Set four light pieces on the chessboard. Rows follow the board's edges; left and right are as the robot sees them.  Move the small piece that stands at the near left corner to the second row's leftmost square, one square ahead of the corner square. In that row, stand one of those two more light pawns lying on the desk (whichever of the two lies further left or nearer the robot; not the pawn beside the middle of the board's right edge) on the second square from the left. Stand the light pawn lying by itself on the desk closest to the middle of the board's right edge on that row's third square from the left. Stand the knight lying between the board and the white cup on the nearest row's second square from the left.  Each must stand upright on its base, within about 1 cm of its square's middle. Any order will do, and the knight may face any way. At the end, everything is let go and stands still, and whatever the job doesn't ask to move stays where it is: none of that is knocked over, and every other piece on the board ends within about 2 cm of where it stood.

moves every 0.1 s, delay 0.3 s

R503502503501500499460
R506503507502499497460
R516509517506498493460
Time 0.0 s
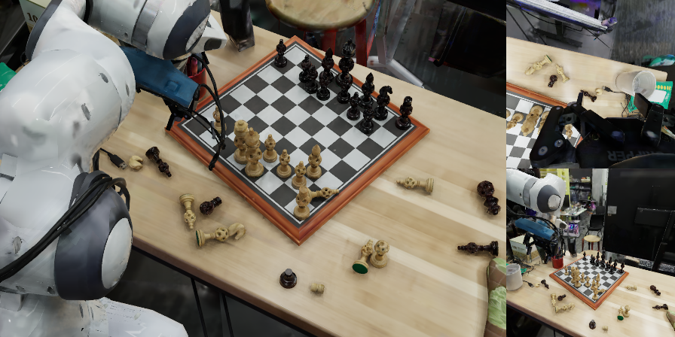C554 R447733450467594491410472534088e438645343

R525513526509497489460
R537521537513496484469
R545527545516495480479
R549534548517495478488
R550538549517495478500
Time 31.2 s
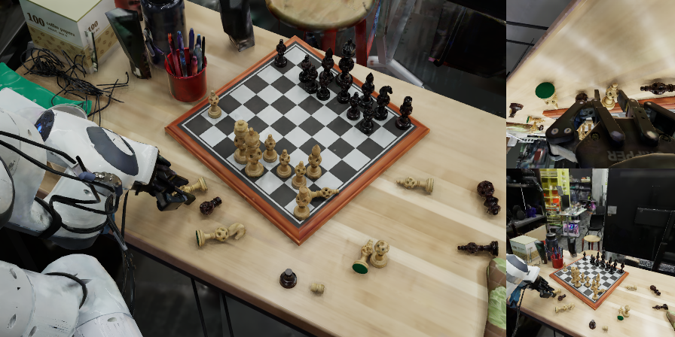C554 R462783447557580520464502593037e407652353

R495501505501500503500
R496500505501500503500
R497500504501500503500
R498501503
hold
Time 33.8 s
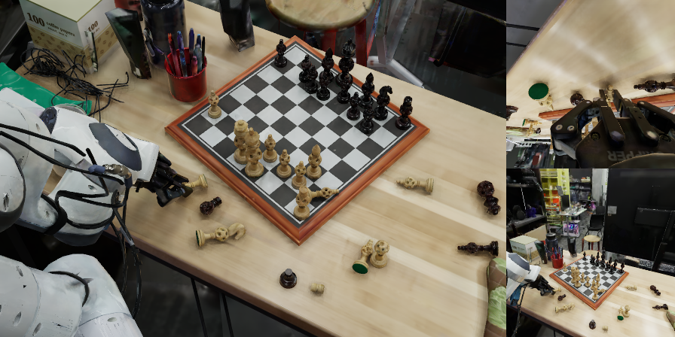C554 R461781449555581522464499593021e411651352

R496466519488502526490
R495470525485502534490
R494477531482502540490
R493482535481502544490
R493488539481501546490
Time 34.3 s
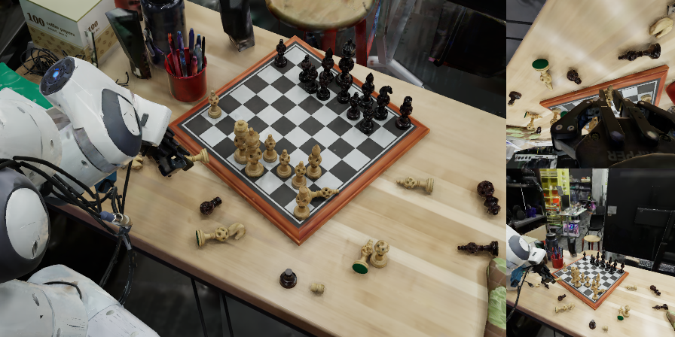C554 R463765454543589518468496595021e419648344

R494491542481501548490
R499493543482501548490
R504494545484501549490
R513497544485501549490
R520500543487502549490
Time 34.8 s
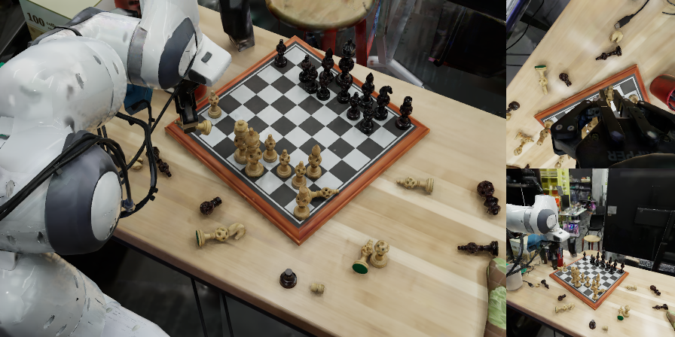C554 R464752464496600500476499597021e437646356

R527510541489502549490
R530519539491503548490
R528531535493502543490
R524539532495502538490
R515542527498501529490
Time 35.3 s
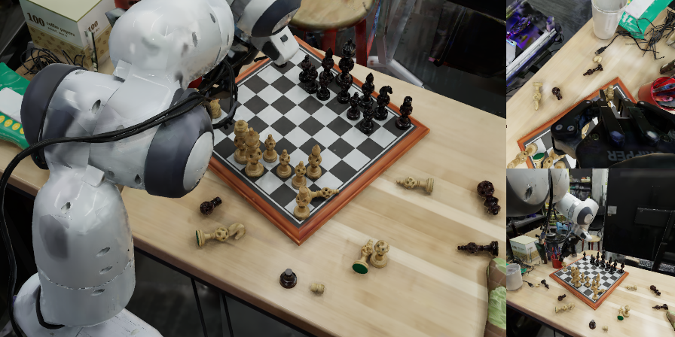C554 R471748476445583488482502598021e459654381

R507541523499501523490e537558539
R500531517501500516490e522542528
R497523511501499511490
R495513507501498507490
R494507505501498506490
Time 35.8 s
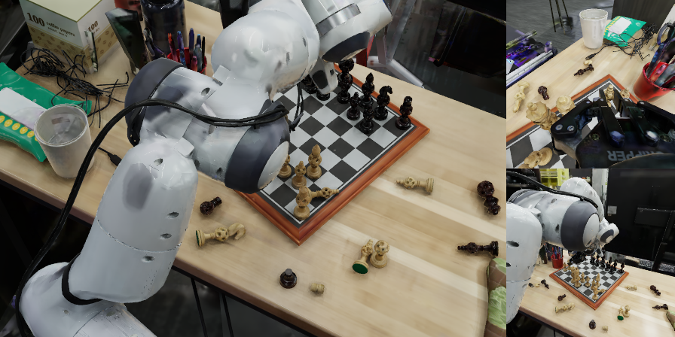C554 R480761483420558487486502599021e480673397

R494505503501499505490
R495506501501499505490
R495507500500499506490
R495508500500499506490
R496508501500500505490
